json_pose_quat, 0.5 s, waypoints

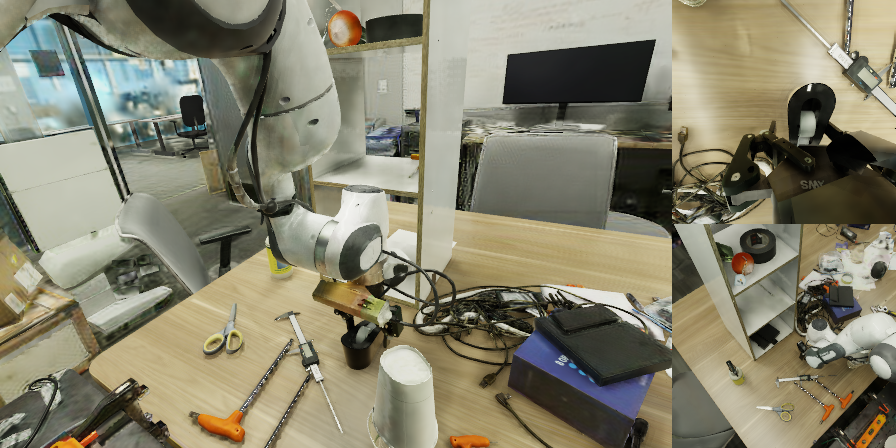R 594 -48 36, 0 0 -100, -2 100 0, 80. Camera 118 -332 563, 74 54 -41, 56 -83 -7
{"arm": {"position": [0.594, -0.048, 0.036], "rotation": [0.002, -0.009, 1.000, -0.001], "gripper": 0.080}}

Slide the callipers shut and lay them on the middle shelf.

{"arm": {"position": [0.581, -0.032, 0.124], "rotation": [0.001, -0.093, 0.996, 0.000], "gripper": 0.046}}
